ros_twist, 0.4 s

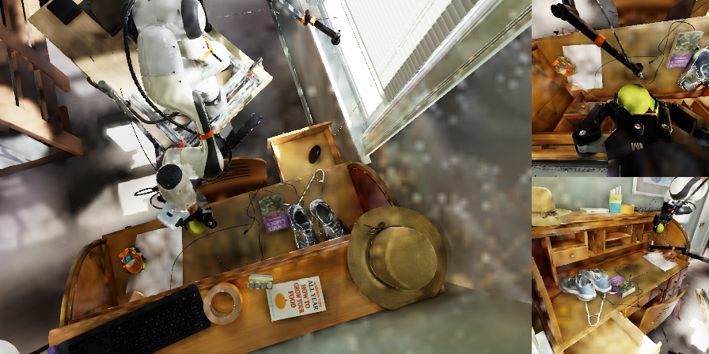R 411 -417 517, 26 -24 -94, 60 80 -4, 67. Camera 615 -272 1642, -13 13 -98, 72 69 0

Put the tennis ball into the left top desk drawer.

twist: {linear: {x: 0.013, y: 0.139, z: -0.010}, angular: {x: 0.02, y: 0.06, z: -0.03}}
gripper: {position: 0.027}
